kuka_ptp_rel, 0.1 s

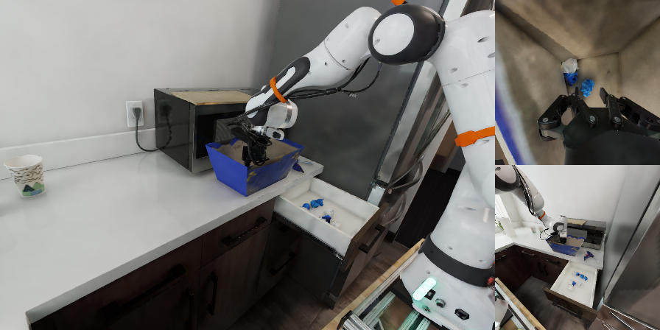R joints 17 34 -11 -106 20 140 82, 635 97 51, -1 13 -99, 100 0 -1, 55. Camera -27 661 496, 70 -57 -43, -58 -80 13

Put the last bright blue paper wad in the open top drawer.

PTP_REL {A1 -0.05, A2 0.72, A3 0.15, A4 0.16, A5 0.35, A6 0.49, A7 -0.30}
GRIP(55.1)
